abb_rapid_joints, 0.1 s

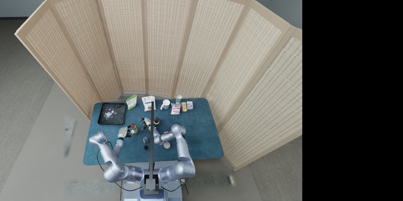R joints 87 -93 13 -92 -4 62 4, 432 101 156, -17 89 -42, 98 19 0, 78, tips -25 82 122, -44 150 131, -35 75 73, -49 70 65, -64 71 56. L joints -59 -80 27 -127 48 111 -5, 348 163 213, 20 -80 -57, 96 4 27, 28, tips 8 96 113, 31 125 142, 37 66 97, 46 70 74, 63 69 66. Camera -108 -5 1397, 56 0 -83, -1 -100 -1
T_ROB_R: MoveAbsJ [87.1,-93.1,12.5,-91.9,-4.2,62.5,3.6], vmax, fine, tool0;
T_ROB_R: g_MoveTo 78.4;
T_ROB_R: Set_thumb [-25.4,81.5,122.1];
T_ROB_R: Set_index [-44.3,150.4,130.8];
T_ROB_R: Set_middle [-34.7,75.0,73.2];
T_ROB_R: Set_ring [-49.1,70.1,64.8];
T_ROB_R: Set_little [-63.8,71.5,55.7];
T_ROB_L: MoveAbsJ [-59.1,-80.3,27.4,-126.8,47.7,111.3,-5.1], vmax, fine, tool0;
T_ROB_L: g_MoveTo 28.3;
T_ROB_L: Set_thumb [8.1,96.1,113.2];
T_ROB_L: Set_index [30.6,125.3,141.7];
T_ROB_L: Set_middle [37.1,66.4,96.9];
T_ROB_L: Set_ring [46.2,69.9,73.9];
T_ROB_L: Set_little [62.8,69.2,66.3];

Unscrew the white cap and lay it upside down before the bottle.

T_ROB_R: MoveAbsJ [85.9,-90.9,12.1,-93.8,-5.1,62.0,4.0], vmax, fine, tool0;
T_ROB_R: g_MoveTo 85.1;
T_ROB_R: Set_thumb [-25.3,81.9,121.9];
T_ROB_R: Set_index [-44.2,150.0,130.9];
T_ROB_L: MoveAbsJ [-61.9,-78.4,32.8,-124.1,51.3,108.7,-2.9], vmax, fine, tool0;
T_ROB_L: g_MoveTo 0.0;
T_ROB_L: Set_thumb [8.1,96.1,113.4];
T_ROB_L: Set_index [30.6,125.7,141.8];
